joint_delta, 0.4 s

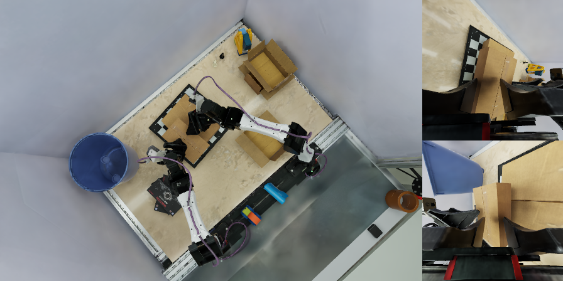R joints 28 122 106 -22 -20 46, 467 36 185, 48 65 -59, 7 -70 -71, 49. L joints -18 99 76 -16 -2 -52, 456 134 178, 75 -20 -64, 30 -75 59, 56. Camera 276 84 1353, 8 -7 -99, -66 -75 0

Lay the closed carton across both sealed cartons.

R492612673459442482499 L510574590520555503499
